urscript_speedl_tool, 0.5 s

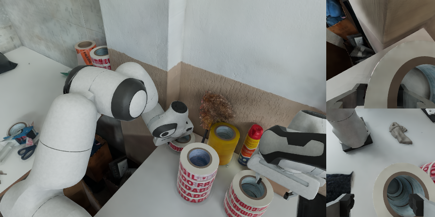R 363 654 350, -17 96 -23, -80 0 60, 77. L 47 834 702, -7 98 19, 91 -1 42, 35. Camera 873, 0 66 75, 100 0 0

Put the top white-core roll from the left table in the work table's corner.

speedl(in_tool([0.000, 0.000, 0.000, 0.00, 0.00, 0.00]), a=5) # right
rq_move(0) # right
speedl(in_tool([0.001, 0.000, 0.000, 0.00, 0.00, 0.00]), a=5) # left
rq_move(255) # left
